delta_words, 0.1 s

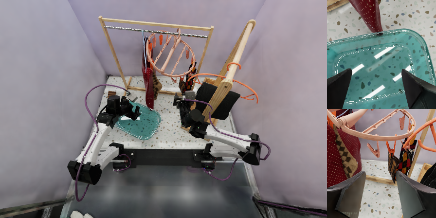R 105 593 437, -8 -16 98, 100 -2 8, 52. L -189 760 425, 51 57 64, 79 -1 -61, 87. Camera 973, 1 87 49, 100 -1 0

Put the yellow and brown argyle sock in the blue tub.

R right 0 tipaway 0 close 1 L right 32 up 6 away 3 tipaway 4 cw 2 tipright 3 open 1
